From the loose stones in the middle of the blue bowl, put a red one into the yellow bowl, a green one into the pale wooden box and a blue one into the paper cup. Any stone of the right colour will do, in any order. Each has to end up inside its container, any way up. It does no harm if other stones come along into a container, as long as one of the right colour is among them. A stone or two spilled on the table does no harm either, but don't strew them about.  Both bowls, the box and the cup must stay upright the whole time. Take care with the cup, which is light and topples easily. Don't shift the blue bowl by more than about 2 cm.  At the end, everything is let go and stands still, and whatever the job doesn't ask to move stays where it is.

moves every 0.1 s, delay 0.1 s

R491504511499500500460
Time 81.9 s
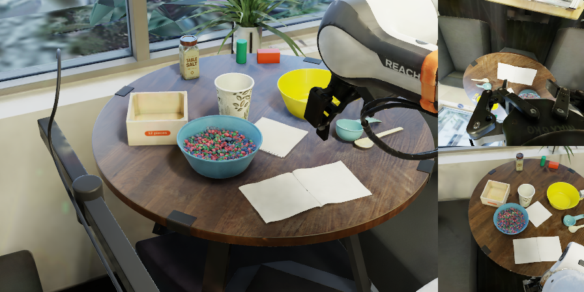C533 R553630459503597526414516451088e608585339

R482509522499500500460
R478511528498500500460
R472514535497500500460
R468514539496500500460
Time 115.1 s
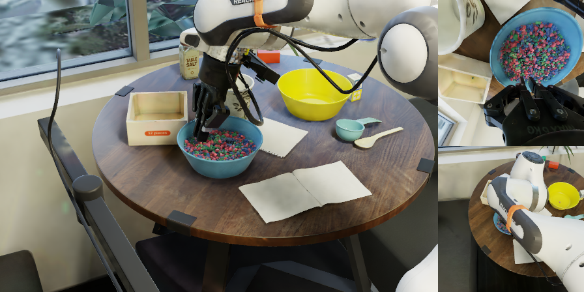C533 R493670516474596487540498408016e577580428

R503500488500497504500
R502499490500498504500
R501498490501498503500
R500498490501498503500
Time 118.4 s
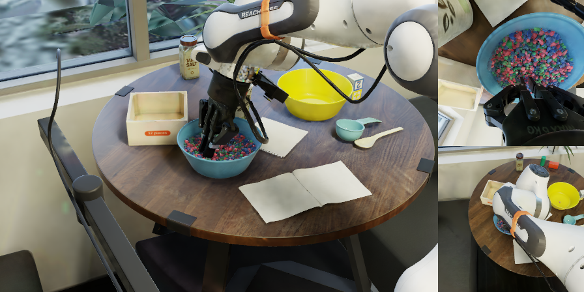C533 R496678513469594486542500409016e579579427

R500505500
R500504500
R500503499499500500484
R500503499499500500484
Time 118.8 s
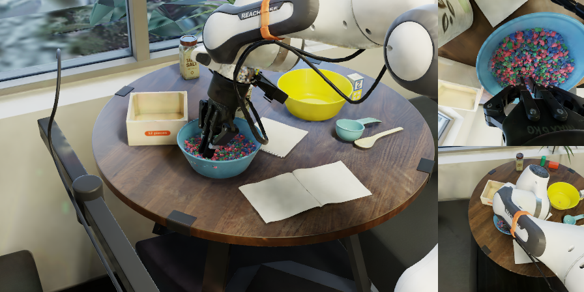C533 R496678513469594486542500409010e579580427

R500503499499500500486
R499502499499500500495
R499501499
hold
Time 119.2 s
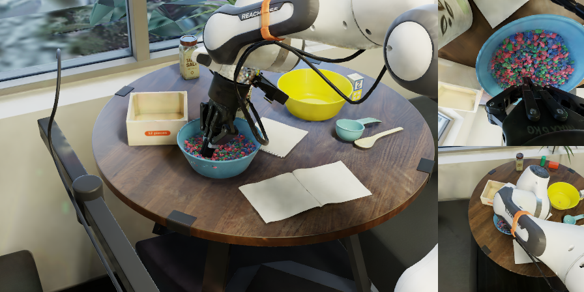C533 R496679513469594486542500409005e579580427

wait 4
R499495499
R499488499
R500478503500503500496
R502468507500506500496
R503463512500513500496
R506460515499519499496
R509461517499524499496
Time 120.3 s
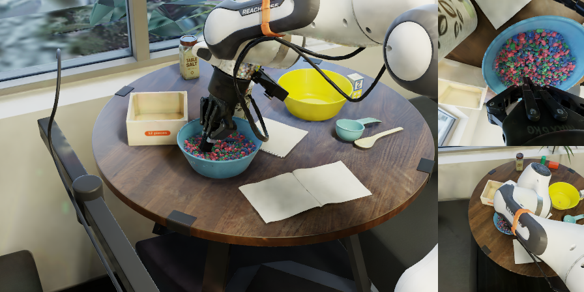C533 R496675517467594488534500406004e579579427

R510463518499526499496
R510466518500525499496
R509469517501523499497
R508472515501520499497
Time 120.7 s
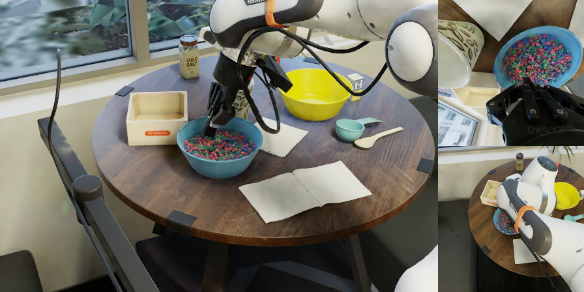C533 R498669523466594495510499401004e579578425

R506476510501515499497
R506478509501513499497
R506478509501512499497
R506478510502512499497
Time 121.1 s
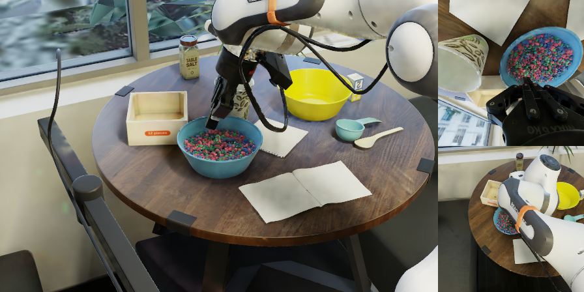C533 R499668525465594499499498400004e579578425

R507477510502512499497
R507477510502512498497
R507478508502510498497
R507480506502507498497
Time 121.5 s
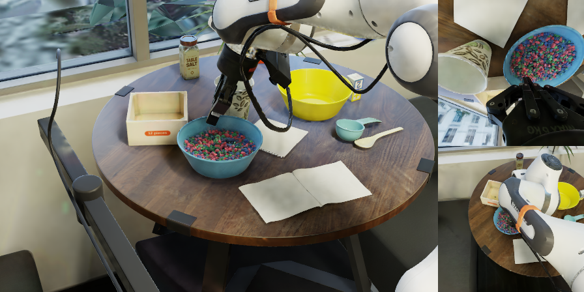C533 R499666527465593501491498400004e579578424

R507481504502505498497
R507482503502504498497
R506482503502504498497
R506482503502503498497
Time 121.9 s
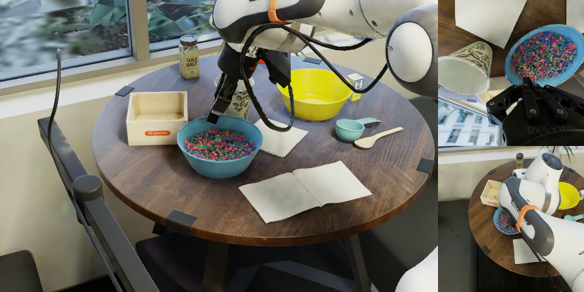C533 R499666528464593502489498401004e579578424

R506484502502502498497
R505489500
R504496498
R503501497
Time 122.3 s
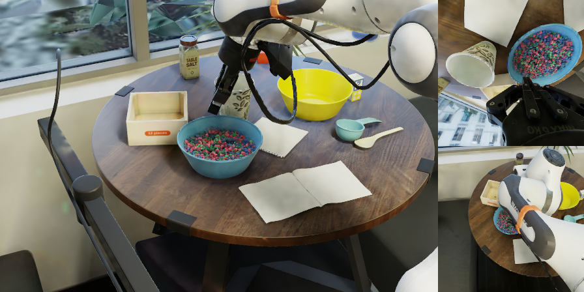C533 R500661529465594506486501401004e579577422

R503504497
R502504498
R501503499
R500502500
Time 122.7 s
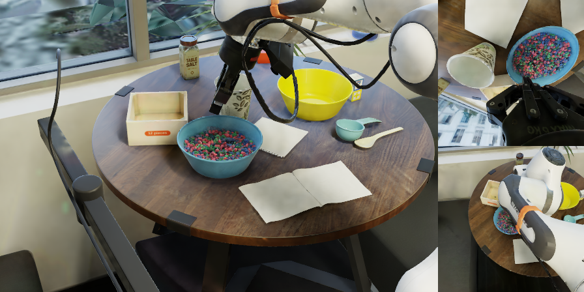C533 R501661528466594505487500401004e579577422

hold
hold
hold
hold
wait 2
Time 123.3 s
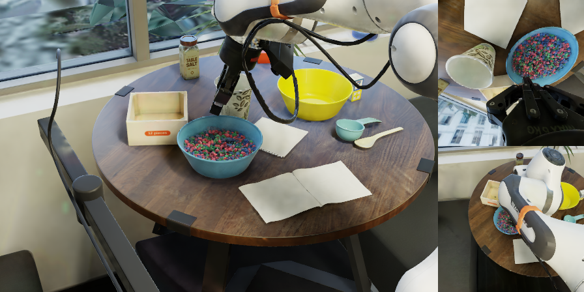C533 R501662528466594504487500401002e579577422

hold
hold
hold
hold
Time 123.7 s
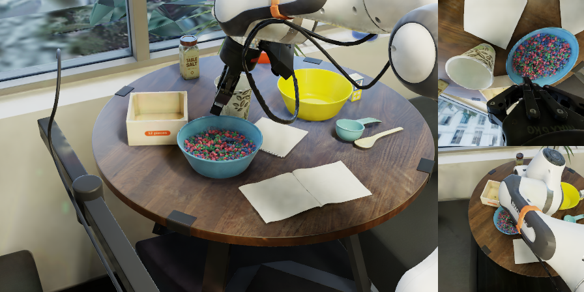C533 R501662528466594504487499401002e579577422

R500491505500505499498
R502483508499511497498
R503478512497517496498
R504475513496521495498
R504477516496523495498
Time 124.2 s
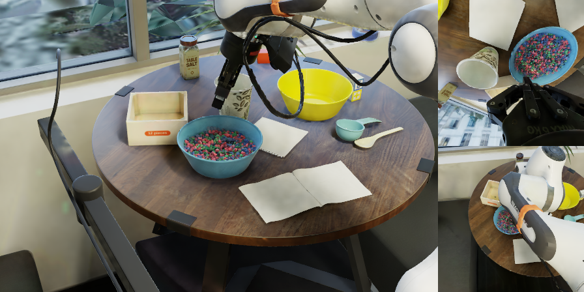C533 R503656531471596507471499404002e579577422

R504480518496524495498
R504484521495525495498
R504488523495525495498
R504492526495525495498
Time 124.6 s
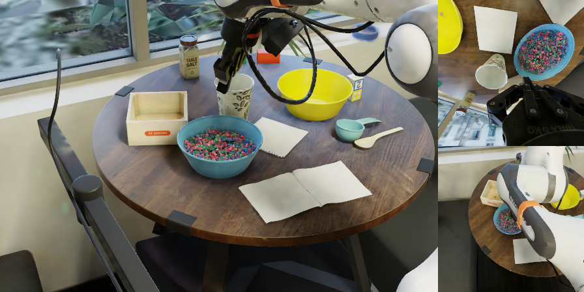C533 R506651536478597510451498413002e578578424

R504495527495525494498
R505498528495525494498
R504500529495525495498
R503502528496524495498
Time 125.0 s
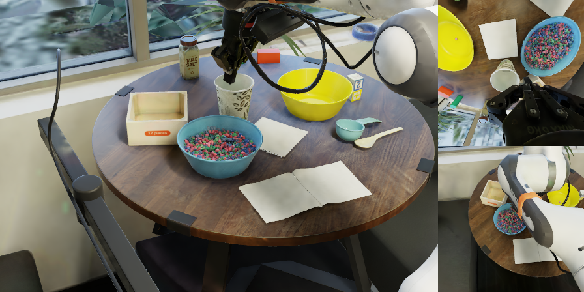C533 R509651543487599510431498428002e576582430

R503503526496522495498
R500503521497518496498
R498502518498513497498
R498502515499509498498
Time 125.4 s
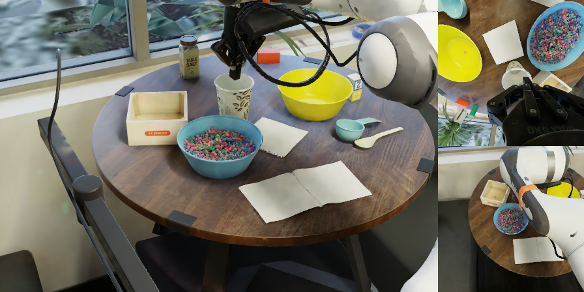C533 R512652549493599509418499442002e573587436

R498501513499506499498
R498501512499505499498
R499501511499505499498
R498501510499505498498
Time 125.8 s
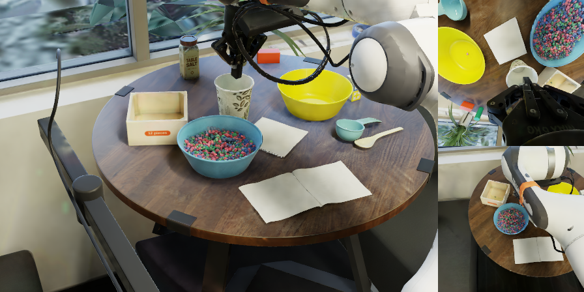C533 R513653553494599508416499446002e572590439

R497501509500504498498
R496500506
R495499503
R495498501
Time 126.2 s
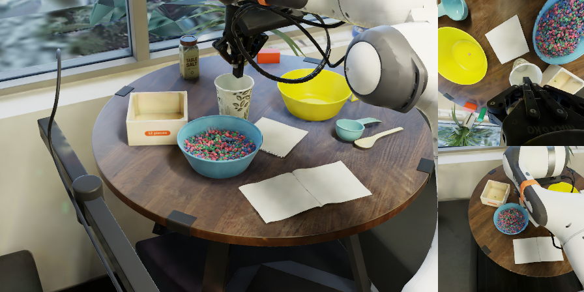C533 R513654555495600508414500449002e571592441

R496497500
R496497500
R496498500
R496499500
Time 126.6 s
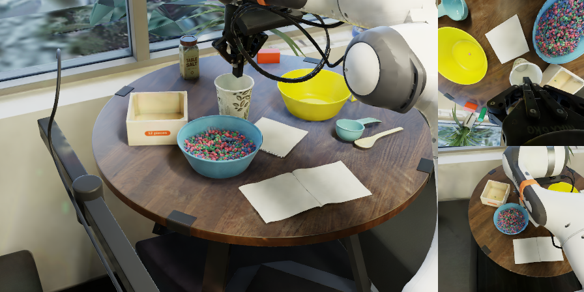C533 R513653555495600508414500449002e571592441

R497499500
hold
hold
hold
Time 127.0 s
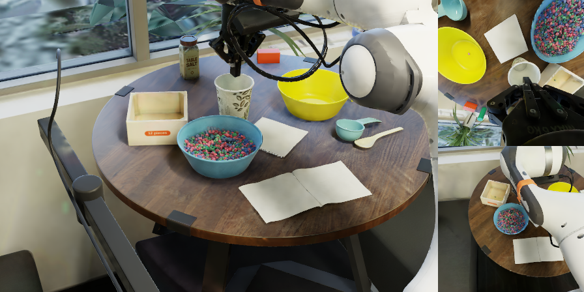C533 R512653555496600508414501449002e570593442

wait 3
R499508500
R499515501
R498524501
R497530502
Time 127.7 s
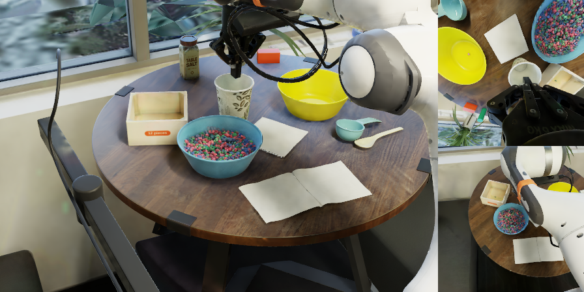C533 R512656555496600507414500450002e570594442

R497531503
R497530503
R498525503
R499520502
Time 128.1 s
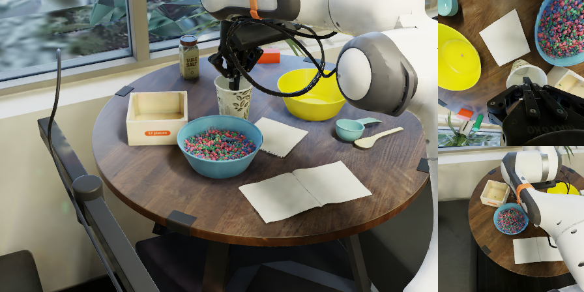C533 R511665555496600506414500449002e569595444

R499513502
R500507501
R500503501502500501515
R500502501502500501515
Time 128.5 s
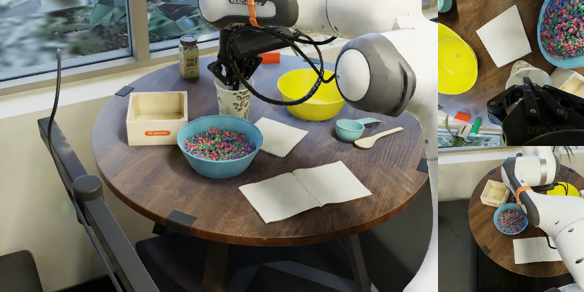C533 R511667555496600506414500449008e569596444

R500502501502500501513
hold
hold
hold
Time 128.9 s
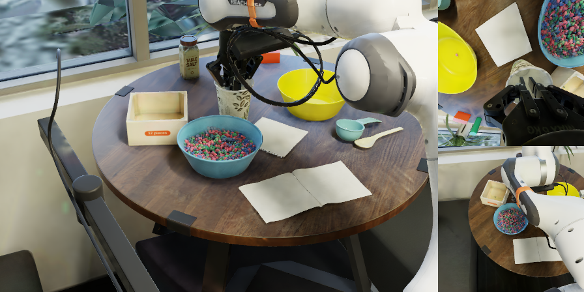C533 R511668556496600507414500449017e569596444

R502499498
R503497497
R502497497
R502497498
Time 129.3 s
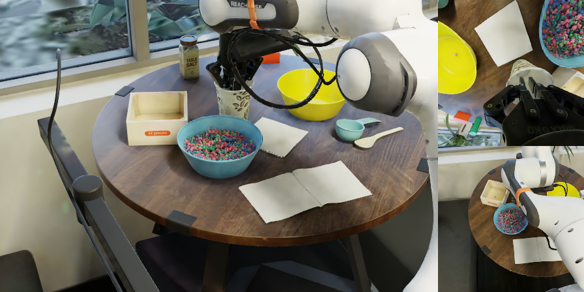C533 R511668556496600508414500449017e569595444

R500498499
R500492499
R500485499
R501472497
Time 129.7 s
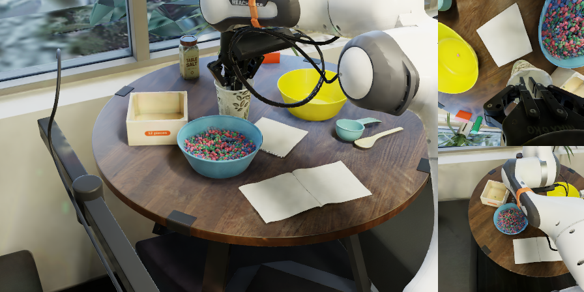C533 R511666556496600509414501449017e570594442

R501461496
R501450495
R500443496
R497446498
